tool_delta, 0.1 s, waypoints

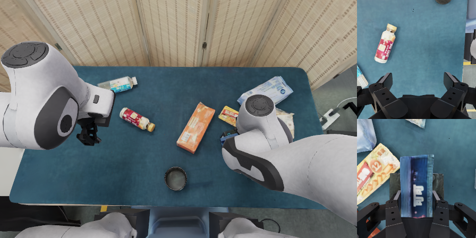R 254 768 241, 17 99 4, 27 0 -96, 45. L -254 564 215, -2 100 0, -8 0 -100, 85. Camera 867, -2 92 39, 100 2 0

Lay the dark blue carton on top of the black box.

R500500500500499499466
